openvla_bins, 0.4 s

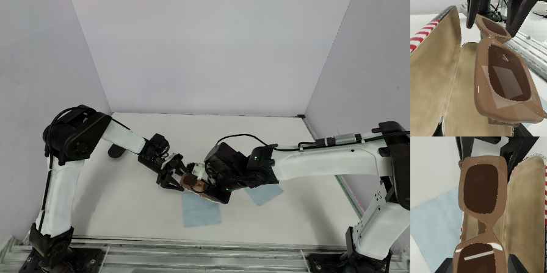R 16 165 636, -42 37 83, 35 -77 53, 46. L -73 167 720, 85 50 -14, -44 54 -72, 55. Camera 656, 1 -76 -65

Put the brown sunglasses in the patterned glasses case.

127 129 132 130 126 132 112 128 128 128 128 128 128 118
